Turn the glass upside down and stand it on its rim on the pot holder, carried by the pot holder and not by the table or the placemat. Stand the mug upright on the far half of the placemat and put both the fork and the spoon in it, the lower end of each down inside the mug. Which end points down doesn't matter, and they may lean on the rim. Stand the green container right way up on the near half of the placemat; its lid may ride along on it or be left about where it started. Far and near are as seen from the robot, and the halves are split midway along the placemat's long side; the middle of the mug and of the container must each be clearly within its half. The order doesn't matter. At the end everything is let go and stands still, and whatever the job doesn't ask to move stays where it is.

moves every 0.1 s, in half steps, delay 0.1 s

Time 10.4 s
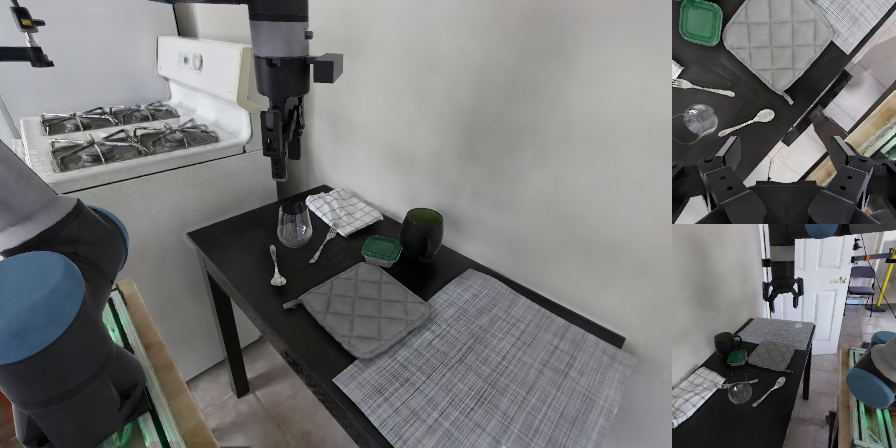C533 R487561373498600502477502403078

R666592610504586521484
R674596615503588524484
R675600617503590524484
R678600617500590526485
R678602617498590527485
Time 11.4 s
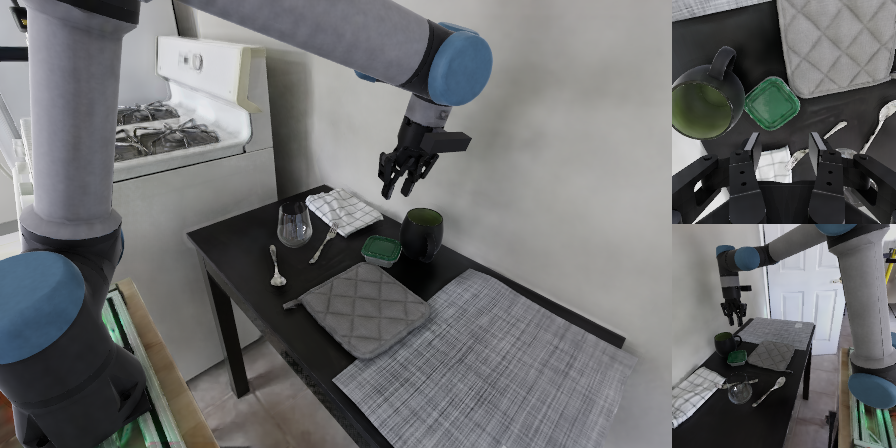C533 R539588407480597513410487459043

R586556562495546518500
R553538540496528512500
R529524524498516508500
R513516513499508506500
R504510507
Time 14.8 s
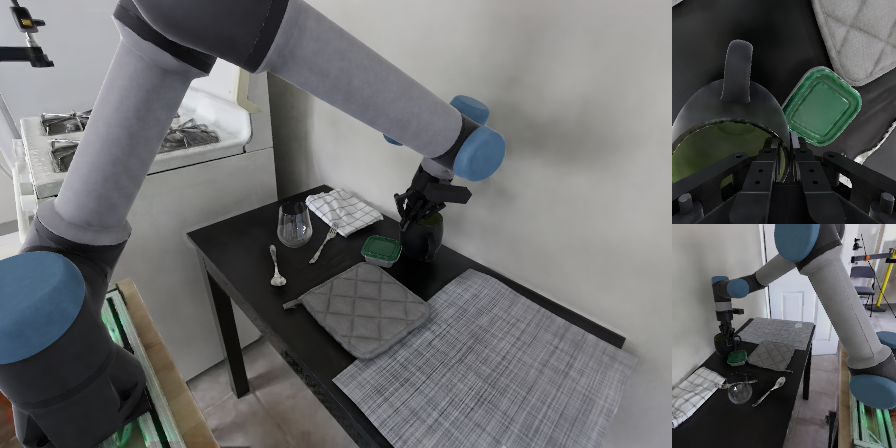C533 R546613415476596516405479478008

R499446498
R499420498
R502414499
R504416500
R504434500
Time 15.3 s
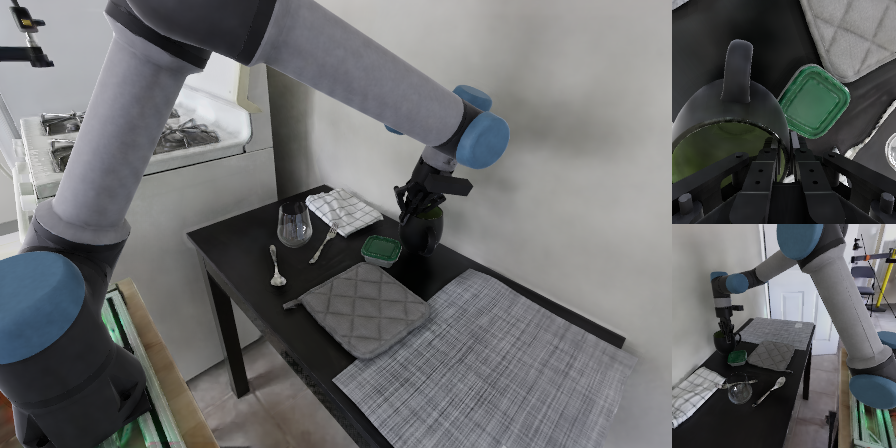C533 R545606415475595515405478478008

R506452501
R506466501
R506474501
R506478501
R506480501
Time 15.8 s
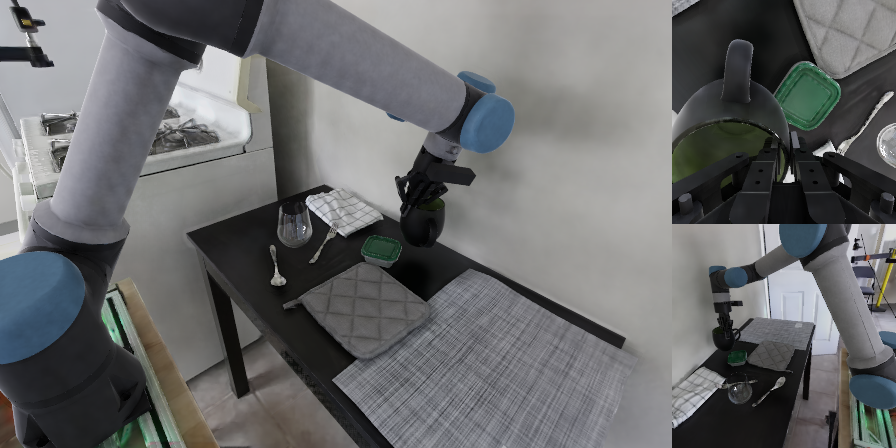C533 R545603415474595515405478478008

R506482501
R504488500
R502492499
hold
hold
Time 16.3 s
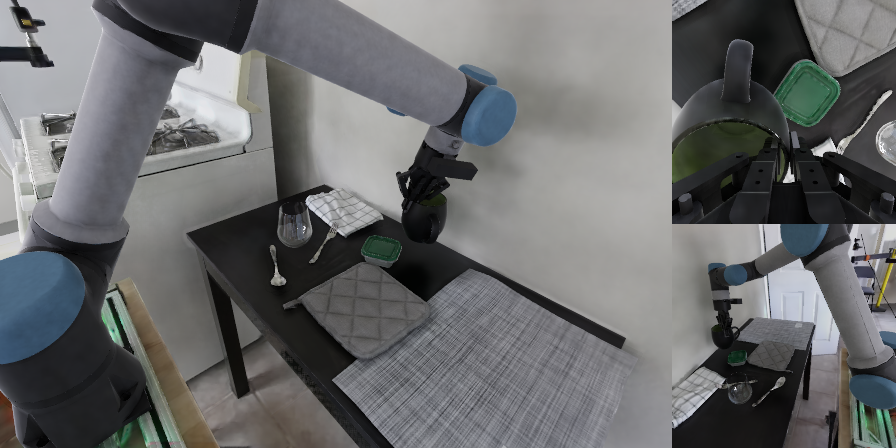C533 R545600415476596516405479478008

R500504500
R500506500
R499506498
R499506498
R500506500
R500504500
R499504498
R499504498
R499504498
R500504500
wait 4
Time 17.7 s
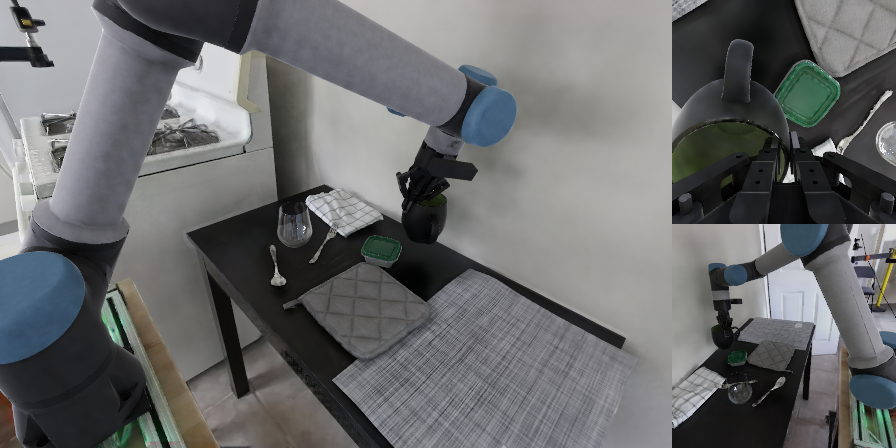C533 R545600415475596516405479478008

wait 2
R505500490500502500493
R511502479500504500493
R526502451500510500493
R539502423500516500493
R558500386500522500493
R573498357500528500493
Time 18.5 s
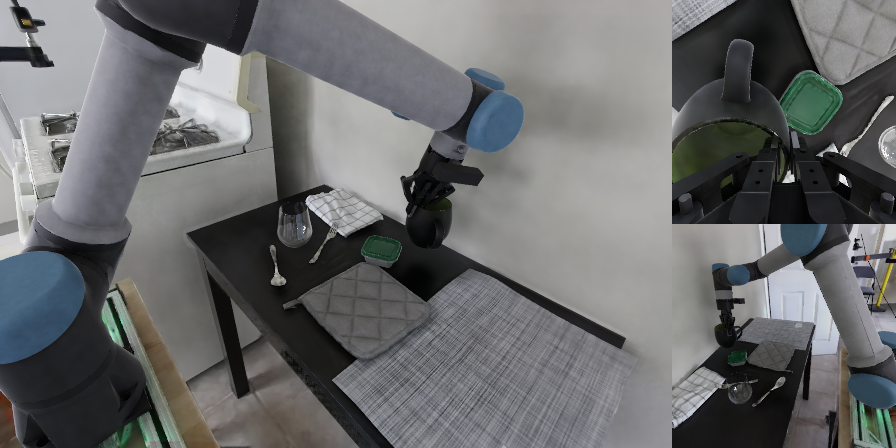C533 R548601410476596516404479481008

R582496335500532500493
R588494321500534500493
R591494315499534498493
R592492312499534498493
R594492311499534498493
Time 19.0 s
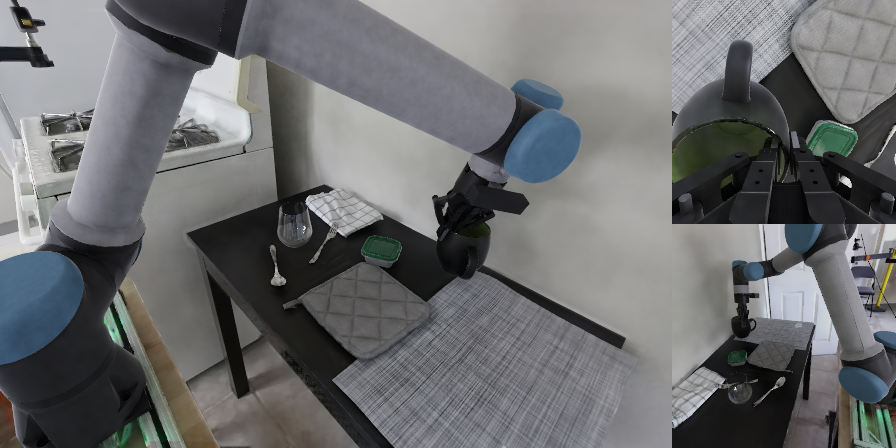C533 R562602383479596520402479499008

R595492310500536500493
R590498320500534500493
R583504332500532500493
R564526370500524500493
R548546404500518500493
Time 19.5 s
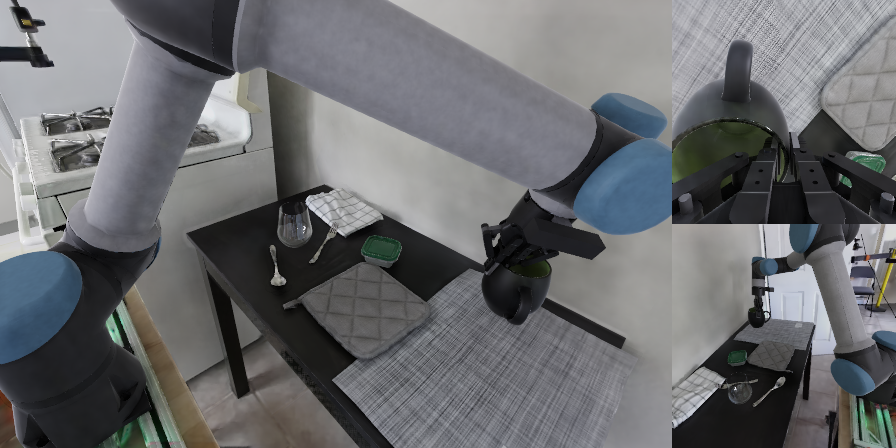C533 R575602357483596523404479516008

R531556440502512499493
R518560465502506499493
R510552482
R505542492
R501530497
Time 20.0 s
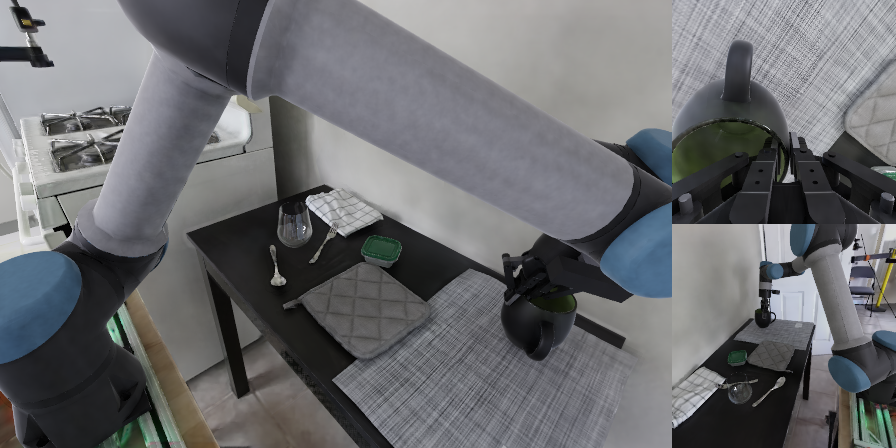C533 R579610349484596524404479520008

R500520500
R500512500500500500533
R500506500500500500533
R498504501500500500533
R498502501500500500533
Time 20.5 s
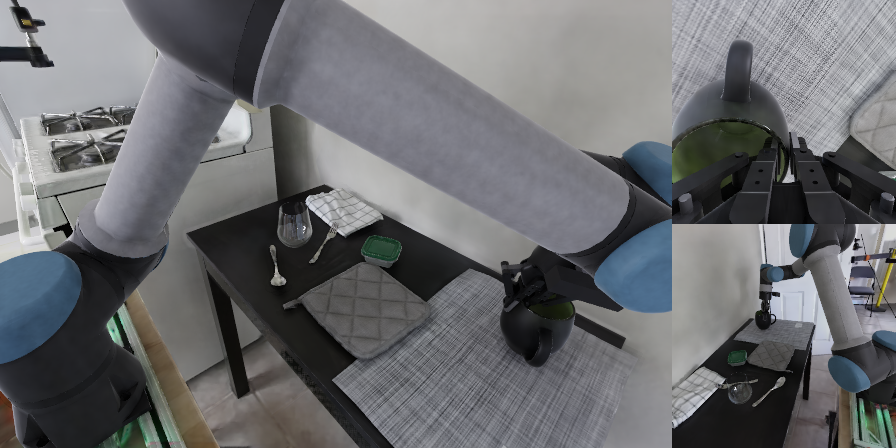C533 R579612349484596525404479520014

R497502499500500500520
R497502499500500500506
hold
hold
hold
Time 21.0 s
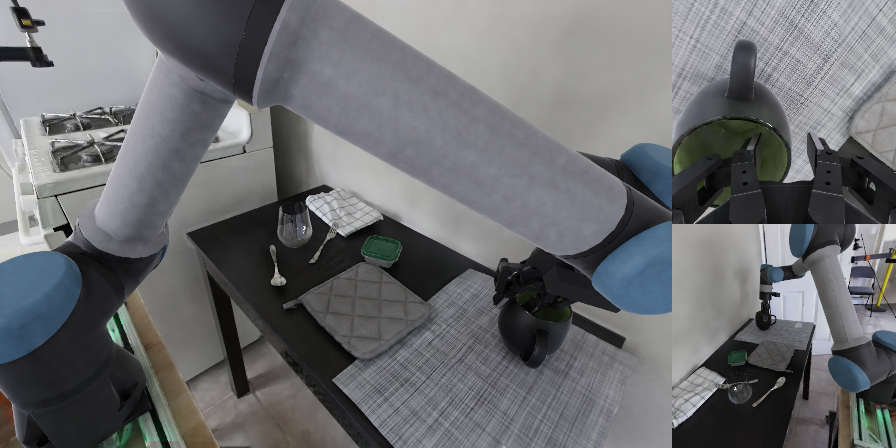C533 R579612349484596525404479520040

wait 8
R503486498
R506474494
R507444489500502500500
R508418483498504501500
R486414492499520506500
R464420504496534509500
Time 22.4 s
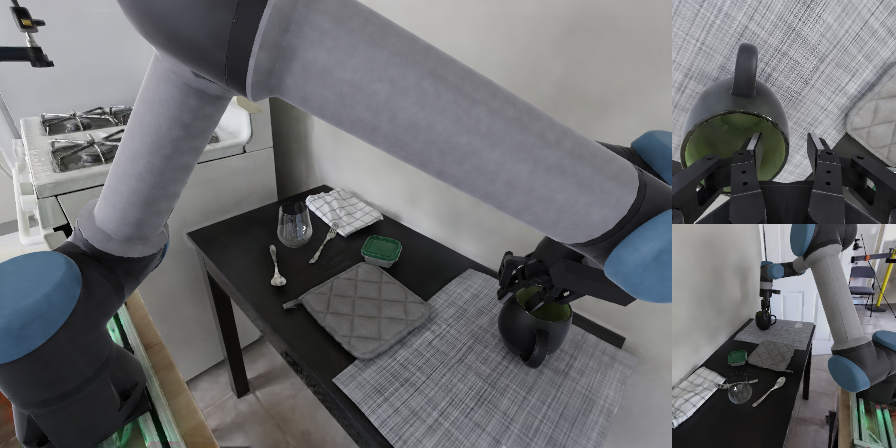C533 R579607348484596525404479521041

R421438524495560515500
R384454545493582519500
R347474561493604526495
R322486574491618531495
R306500582491626534493
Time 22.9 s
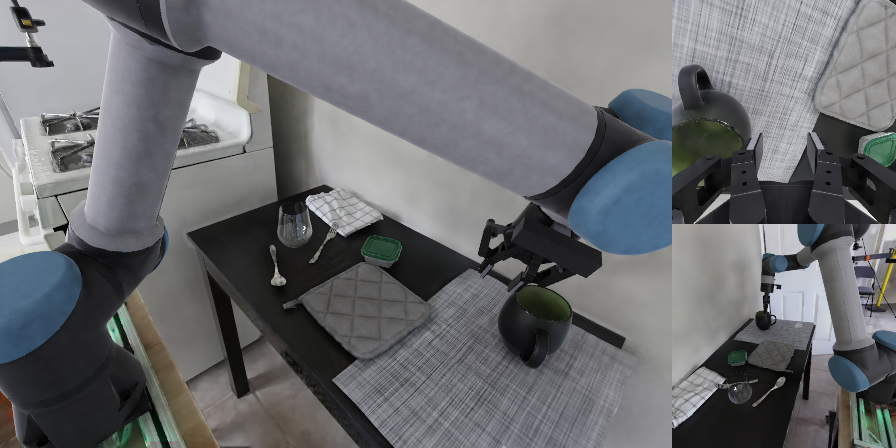C533 R567598351485595527418473551040

R297508588491630539490
R294518590492632540500
R292524591493634542500
R291528589492632543500
R291532589493632545500
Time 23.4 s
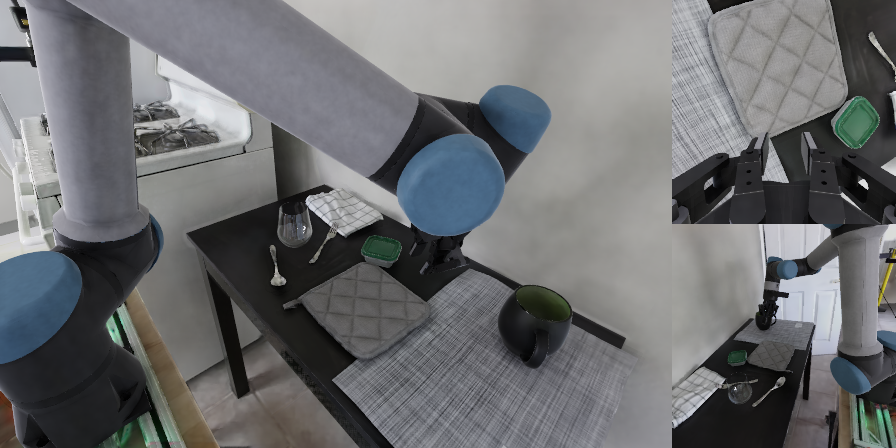C533 R534599365487594533482466592031

R293536588492630548500
R293540588493630549500
R295546587494628551500
R295550587495628553500
R300556584495624553500
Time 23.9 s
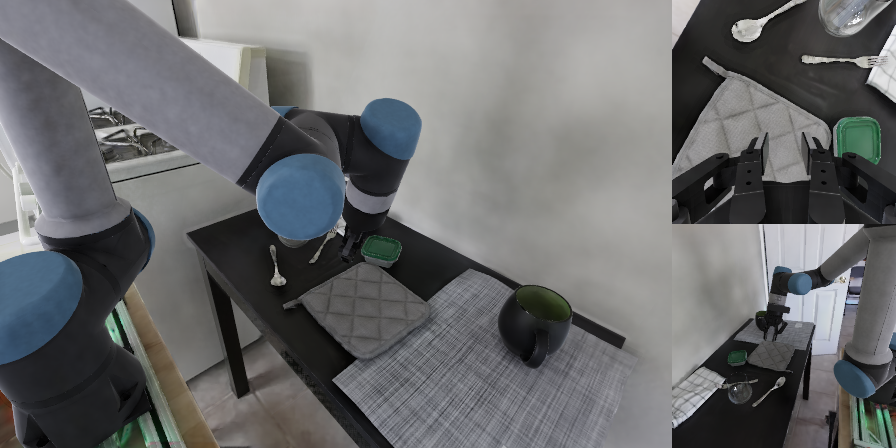C533 R504604378488592538552473581031

R303562582495620553500
R324560573497608547500
R343558566497594544500
R378546551498572534500
R408536537500554526500
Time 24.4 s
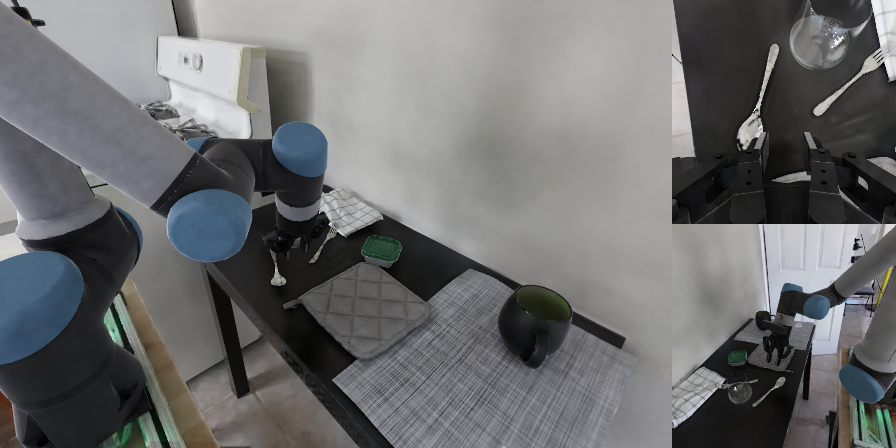C533 R477613390489590543592493539031

R439524524499534517500
R464514513499520510500
R479508508500510504500
R489504505499506503500
R493504504
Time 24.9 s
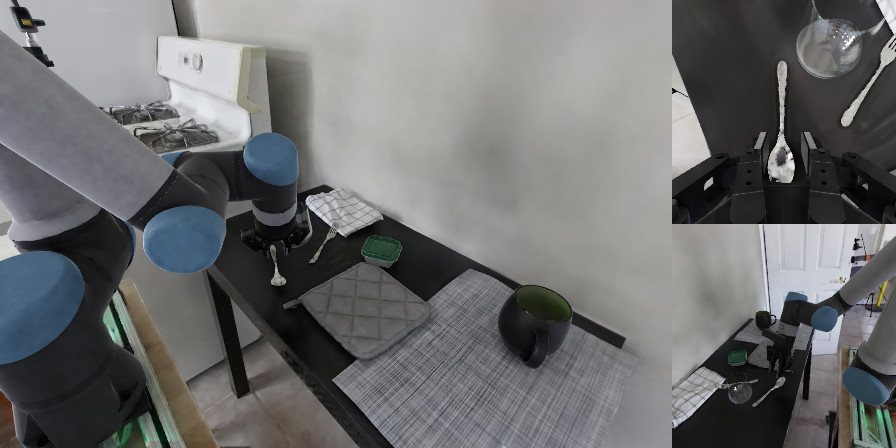C533 R470615392489589544597499525031

R495502503
R497502502
hold
hold
hold
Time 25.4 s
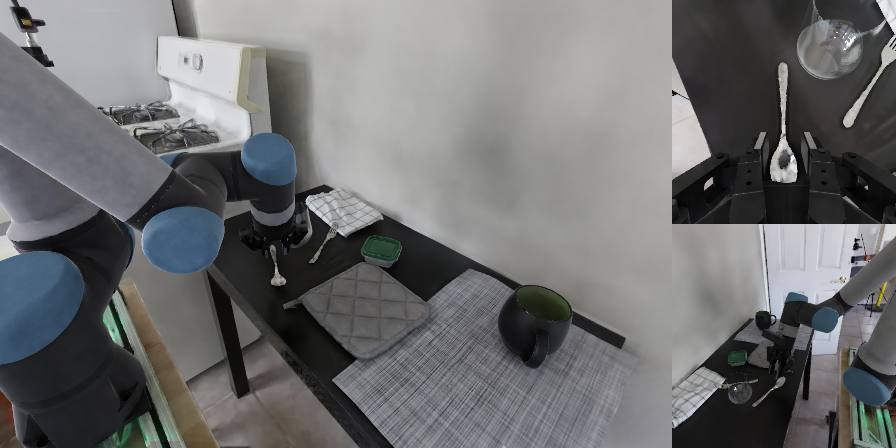C533 R470616393489589544597500524031

hold
R499512506
R496524509
R493550523
R489574535
R490580540
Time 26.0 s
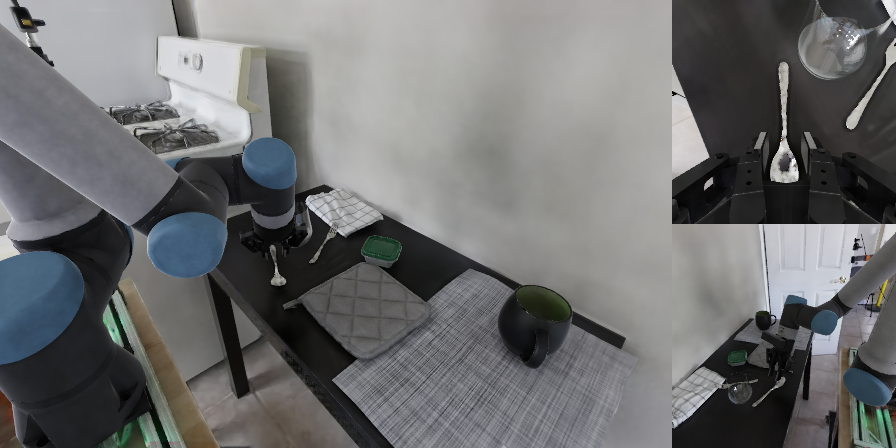C533 R469620394489589544597500524031

R488578538
R490562530
R493546523
R495530515
R498518508
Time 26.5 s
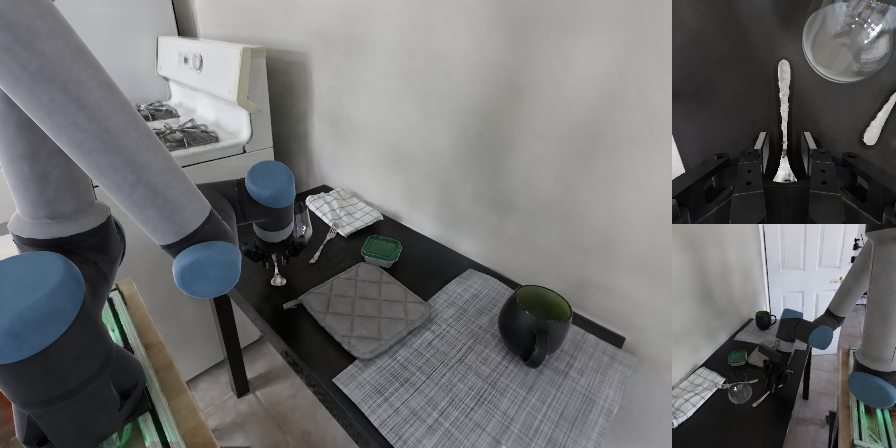C533 R468629399489589544597500524031

R499510506500498500470
R499504503500498500470
R500502500500498500470
hold
R503500501500500500484
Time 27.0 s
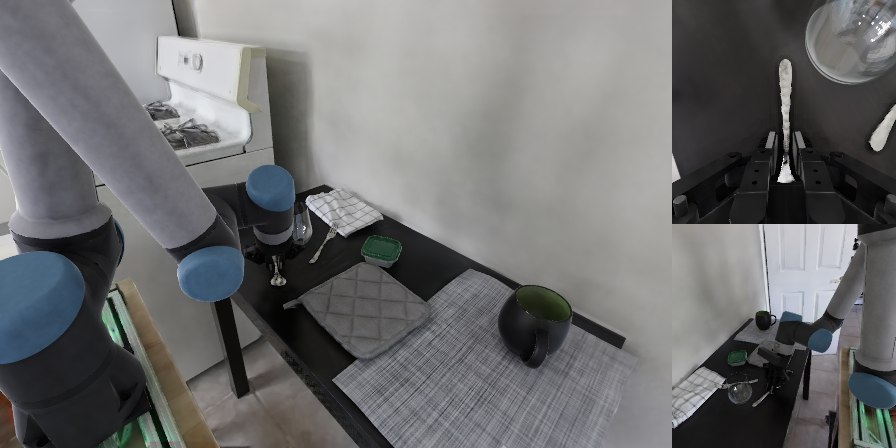C533 R467631400488589544597500525012

R503500501500500500493
R503488498500500500493
R504478495500500500493
R504452488
R507430484
R508426483
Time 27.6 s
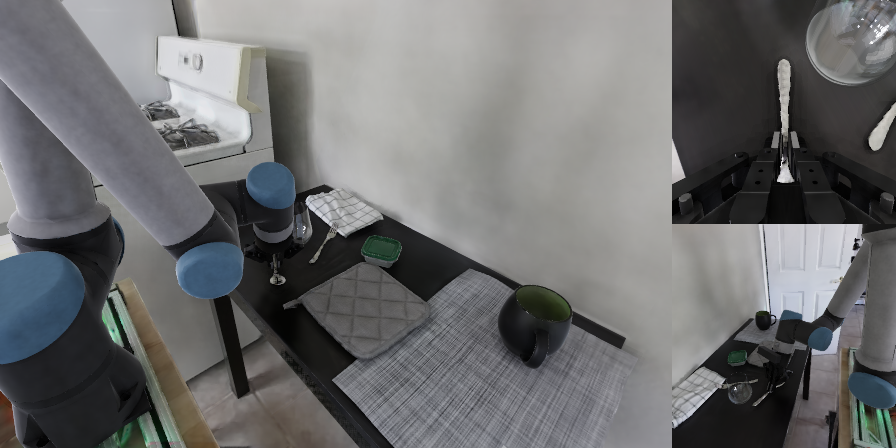C533 R467629399488589544597501525007

R507430484
R507448489
R506466494
R505478497
R506488498
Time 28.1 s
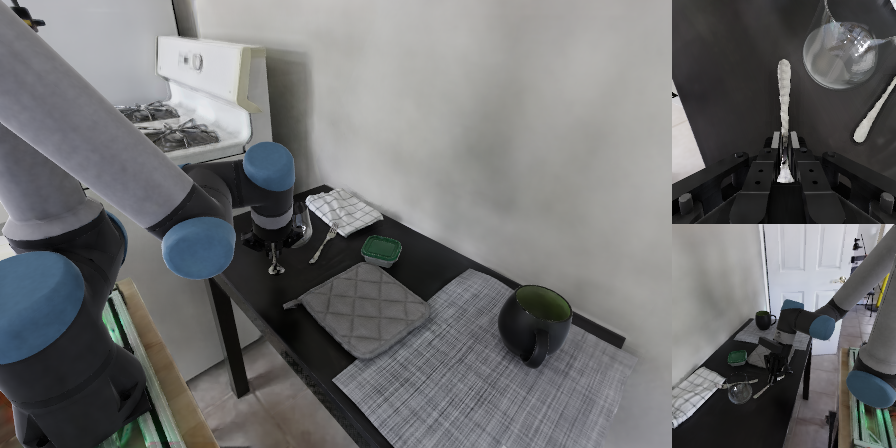C533 R468620397488589544597501525007

R504492500
R504494500
R504494500
R504496500
hold
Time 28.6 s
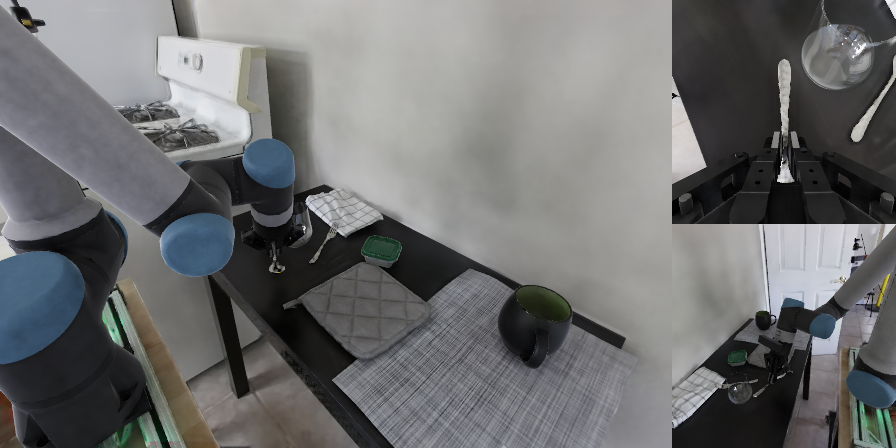C533 R468619397488589544597500525007

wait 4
R505496492497500499493
R513488483494500499493
R534468457485498495493
R555450434477496493493
R586428408465494489493
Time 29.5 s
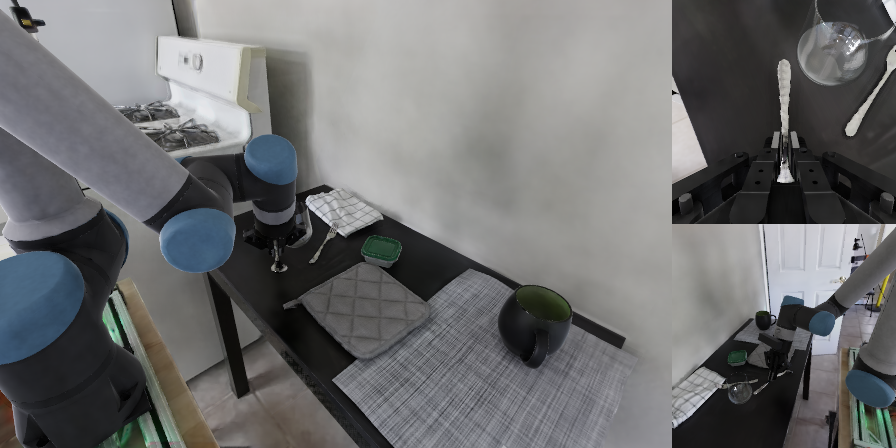C533 R470617395489590542597500525007

R611412387456494487493
R634402378448494485493
R650398375445492485493
R667400378444492483493
R677404384444492483493
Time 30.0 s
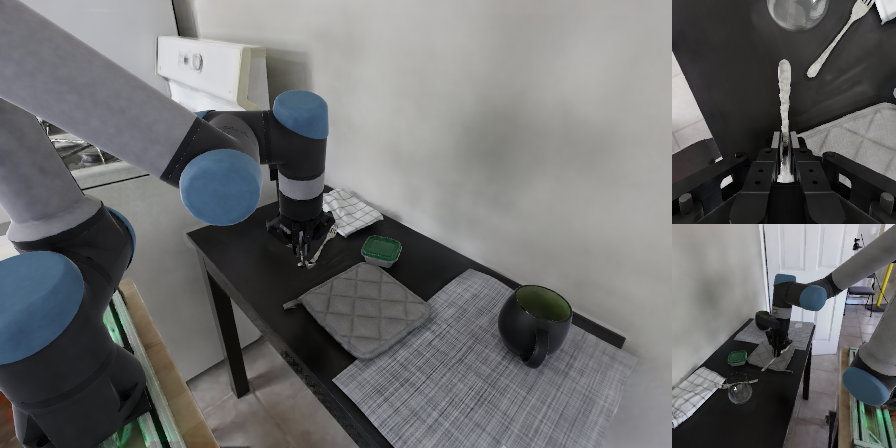C533 R490603378495598517596499529007

R686412390444492483493
R692416396444492483493
R698422401444492483493
R701426406446492482493
R705430413446494482493
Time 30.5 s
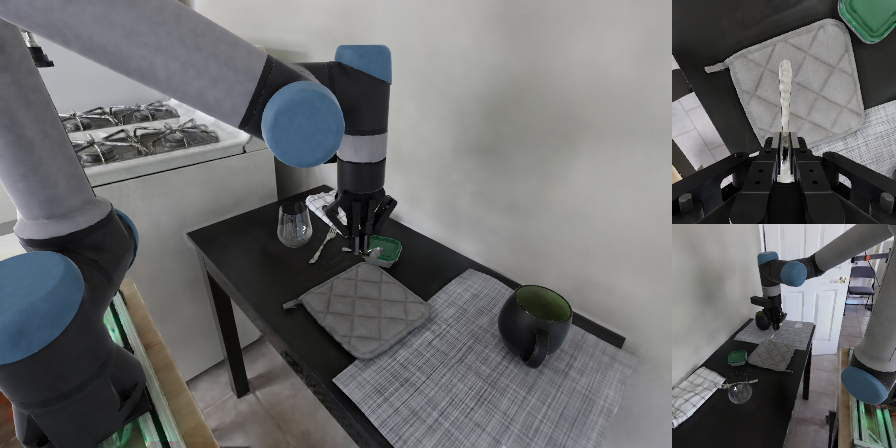C533 R519590362505599489594499533007

R707434417446494482493
R712440423448494481493
R715444428448494481493
R718450441449492480493
R722456447451492482493
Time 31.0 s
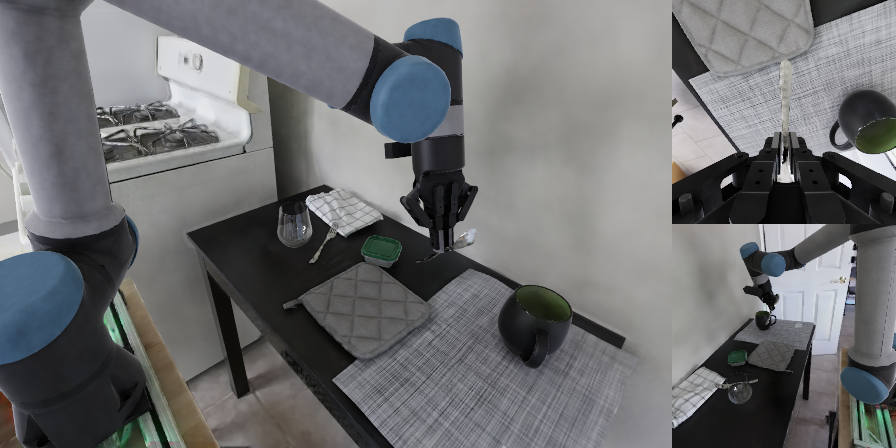C533 R550580350515592463593500536007

R721466460453492482493
R719472468456494483493
R692498478462494484493
R664520486468496487493
R614564494477496491493
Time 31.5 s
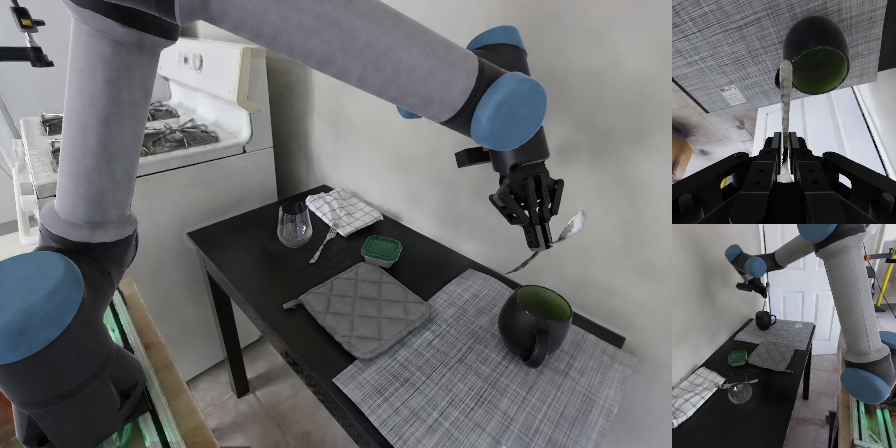C533 R582576344525579444592500540007

R573604499484498493493
R540628503491498496493
R518640505
R507638507
R500632507
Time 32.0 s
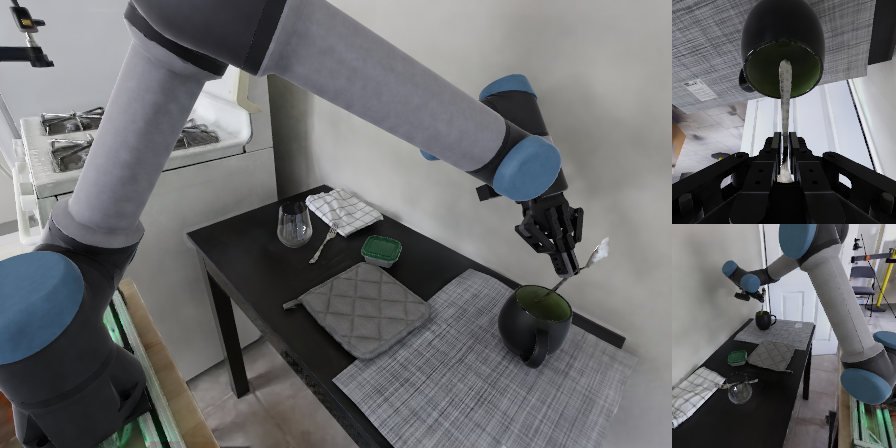C533 R591589344527575439591499541007

R497606507
R496584505
R495558503
R495540503
R495526503498500501514
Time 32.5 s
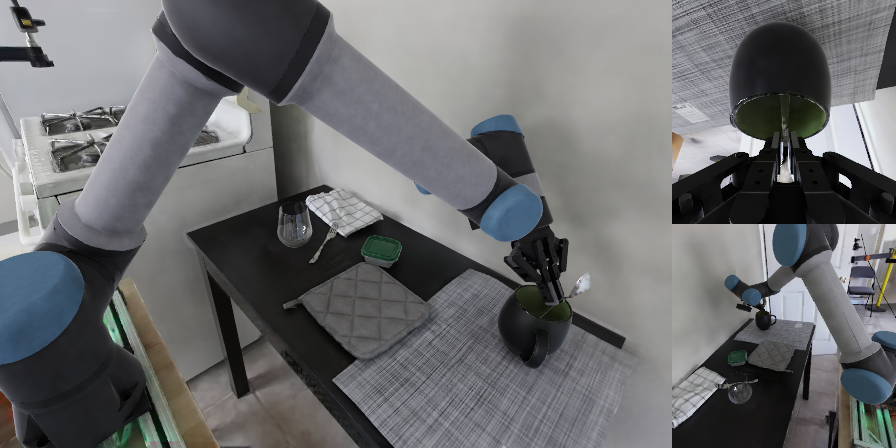C533 R592604344528574439591499541007

R497518502498500501514
R497514502498500501514
R496512500498500501514
R496510500500500500505
R496508500
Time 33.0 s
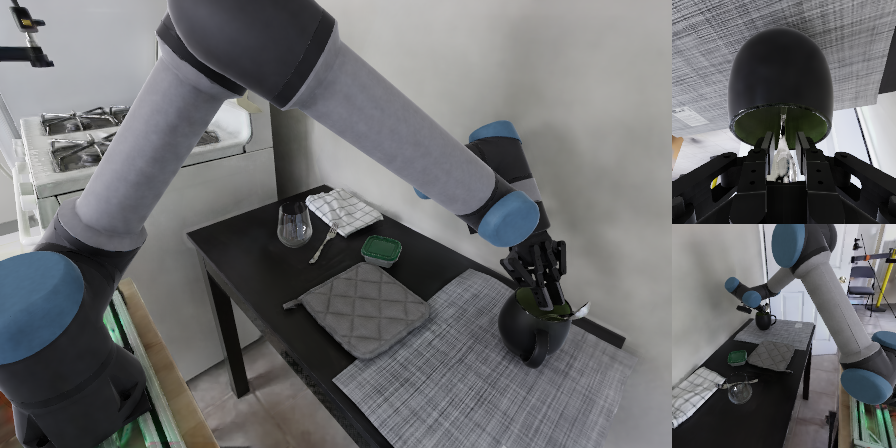C533 R591605344528574439591500541021

R498504501
hold
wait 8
R497486507
R494476513
R481454533504498502500
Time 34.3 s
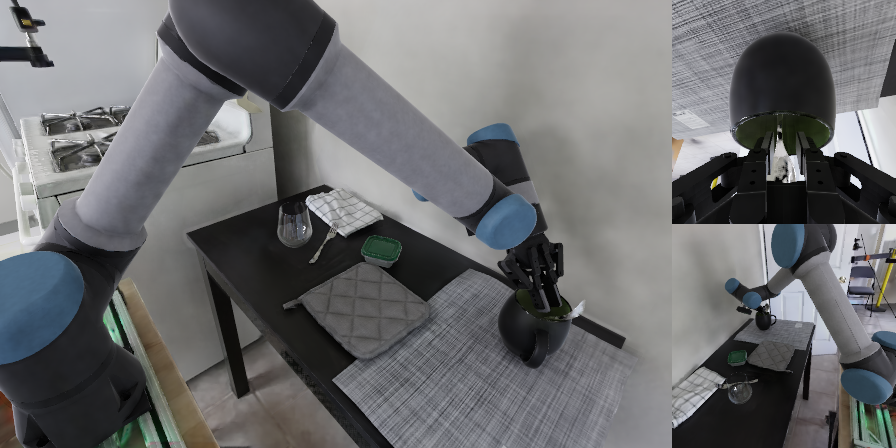C533 R591606345527574439591500541021

R471434551507498503500
R442446570521488511500
R418462580536478515500
R384492594555464520505
R355516603572450523505
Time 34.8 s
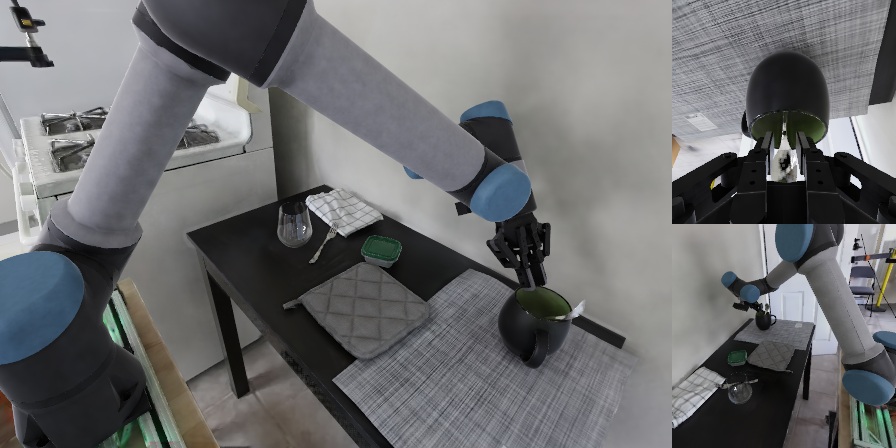C533 R585600353527580446589500545021

R335532613584440520508
R323540616592432518508
R316542621595426509506
R313542623594422500506
R313540620594422488505
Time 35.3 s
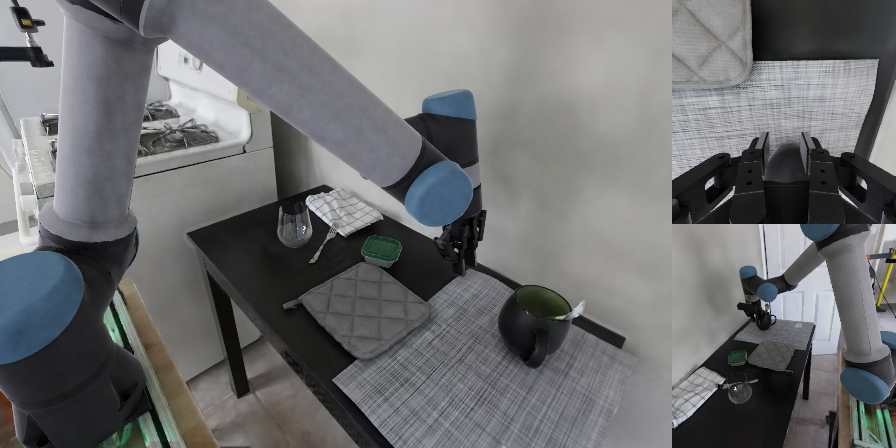C533 R558607371526597499570482569029

R317538618593422479505
R334532605583430474500
R351528594575438472500
R384518571558452475500
R411512554544464479500
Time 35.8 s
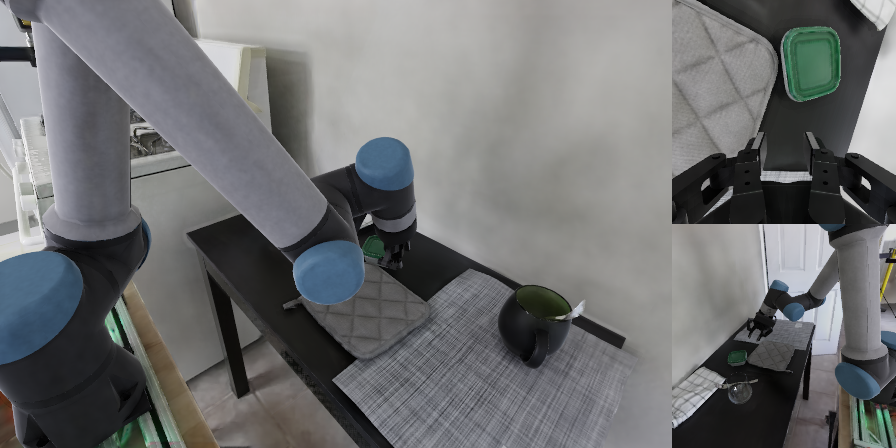C533 R533613388526583550539444573034

R442508532526478486500
R464504518516488492500
R481504507508494495500
R489502502
R496502500
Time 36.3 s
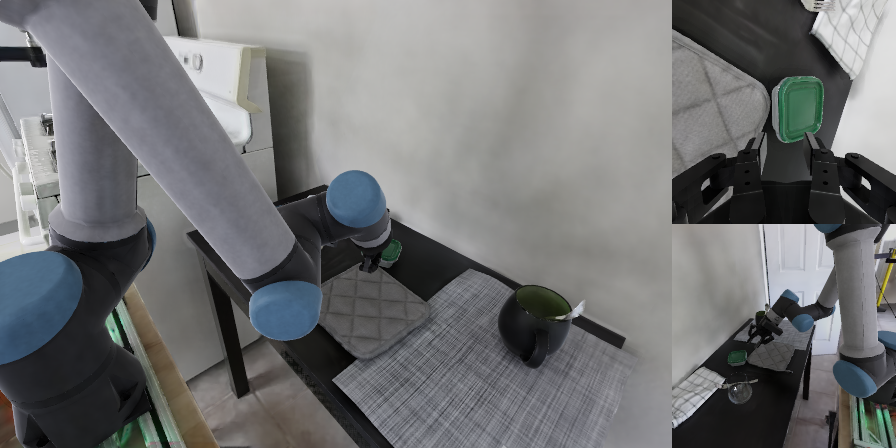C533 R527613392525575562529433569034

R497502499
hold
hold
hold
hold
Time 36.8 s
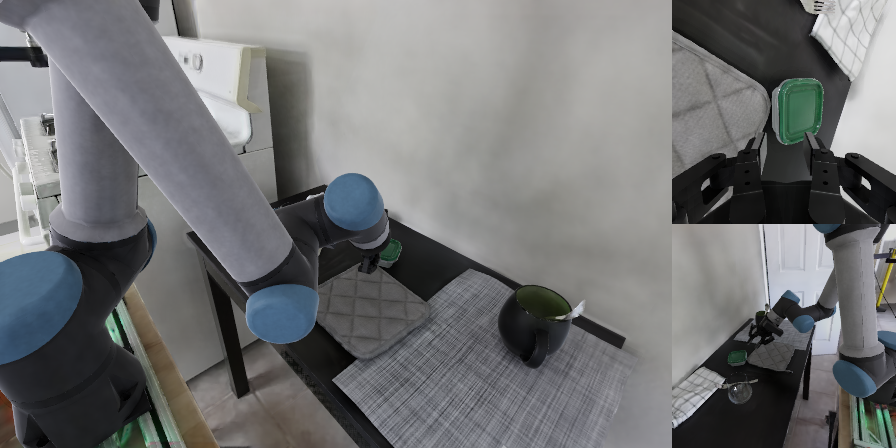C533 R526614392525574562528433569034

hold
R501510509
R501522516
R502544537
R505562553500498500500
R510564560
R513564558
R513550546
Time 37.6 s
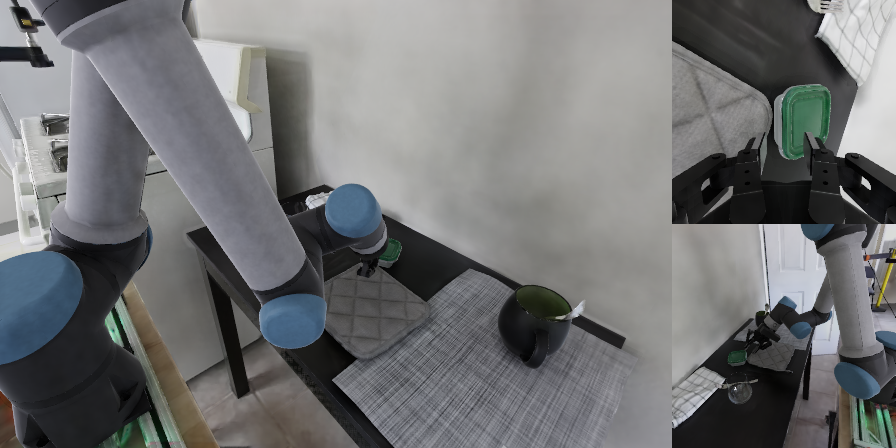C533 R526621397525574562528433569034

R512536535
R509522522
R507512515
R505506508500500500466
R504502507500500500466
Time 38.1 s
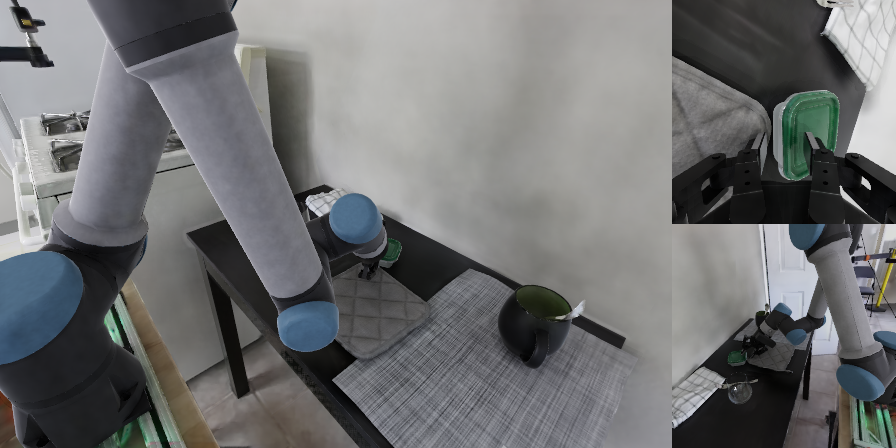C533 R528626402525574562528433569034

R503500505500500500466
R503500505
R502500503500500500480
R501500502498500501482
R500502500498500501482
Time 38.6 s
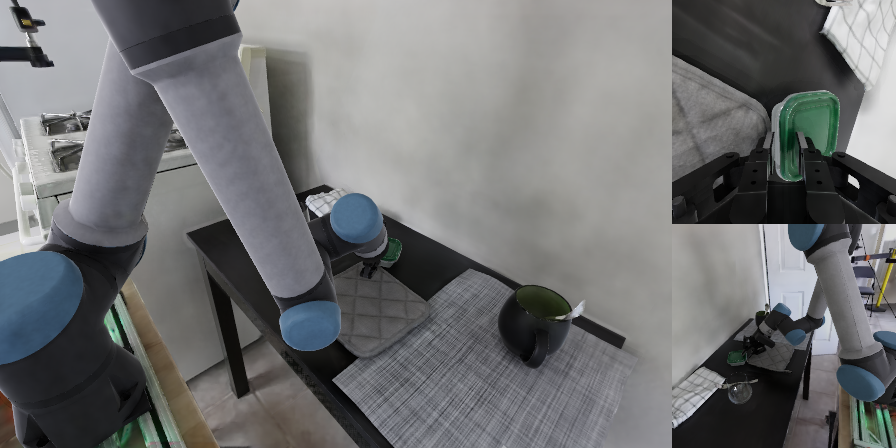C533 R528626402525574563527433569019

R500502500498500501482
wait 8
R500490500
R500478500
R500450500
R500426500
R500422500
R503424501
R503444501
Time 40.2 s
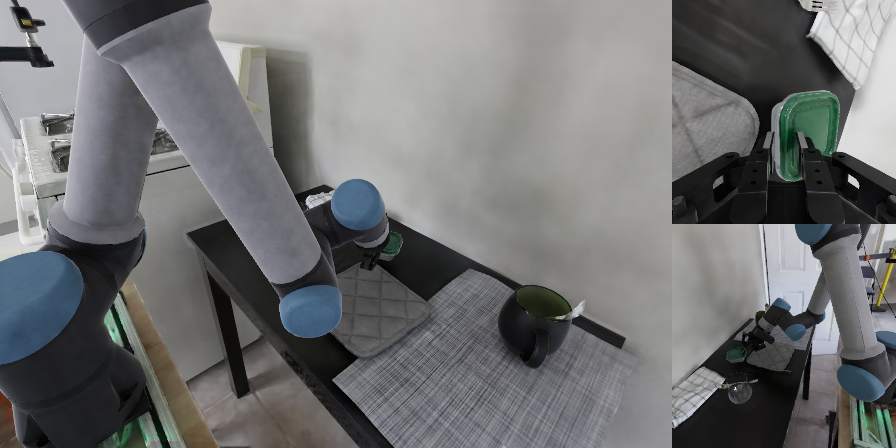C533 R528620402524575562528433569019

R503462501
R503476501
R503484501
R503490501
R501494502
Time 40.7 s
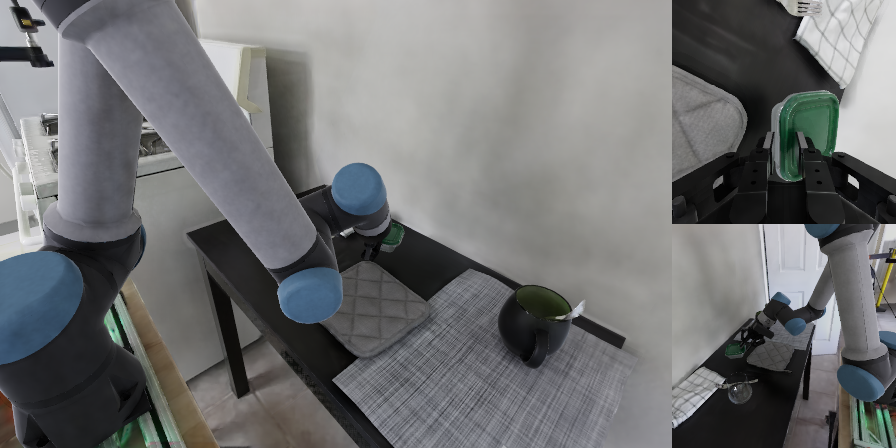C533 R528614402524575562528433569018

hold
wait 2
R500504500
R500504500
R500504500
R499504498
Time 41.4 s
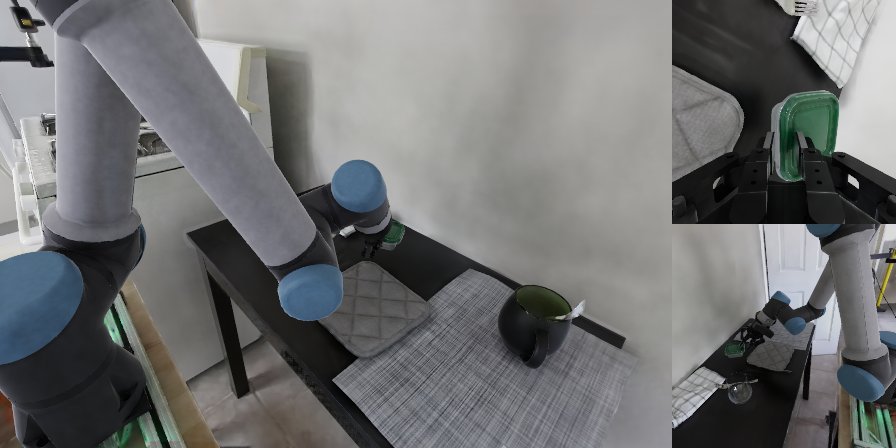C533 R528613402525574562527433569018

R499504498
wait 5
R501500487500504500490
R505500473500506500490
R514500437500516500490
R524500402500526500490
R534498358502538499490
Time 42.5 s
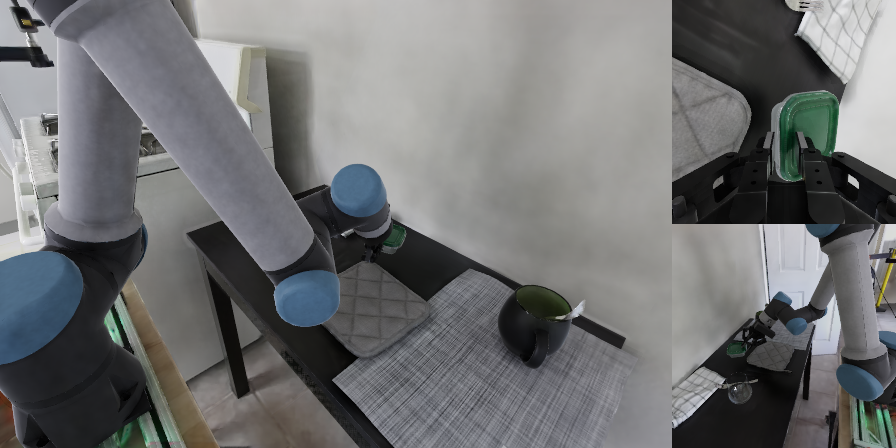C533 R529614398527575561531433568017

R541496325502546499483
R545496301499552498483
R547494286499556498483
R549494278499558498490
R550494275499558498490
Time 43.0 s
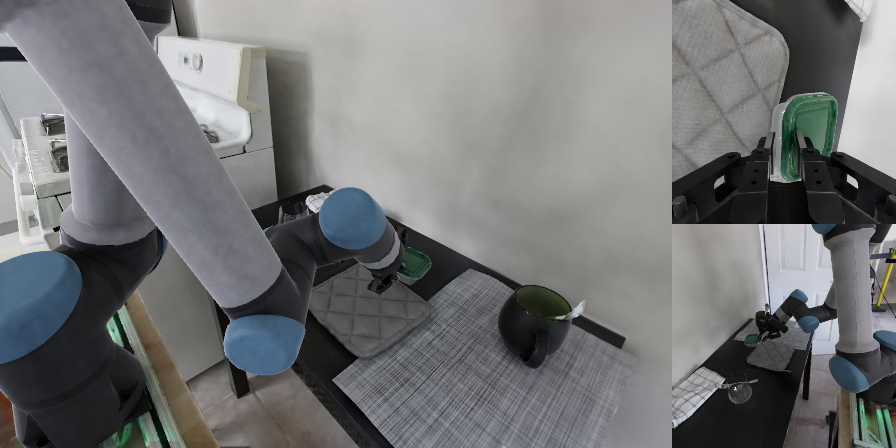C533 R536615370541574553547433558017

R550496272500558500490
R550496272500558500490
R549496270500560500490
R549496270499560498490
R547498279499558498490
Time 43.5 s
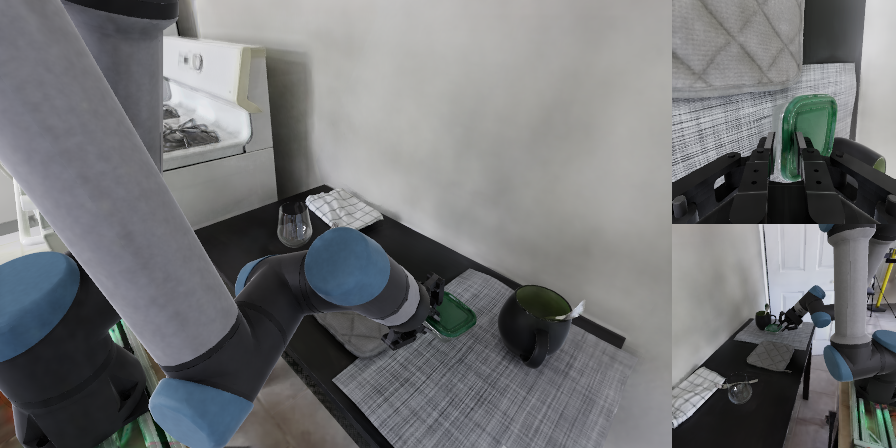C533 R543614336555575538562433541017

R545500287499556498490
R537518326499544498490
R530536360500536500490
R520554407500522500490
R514564444500514500490
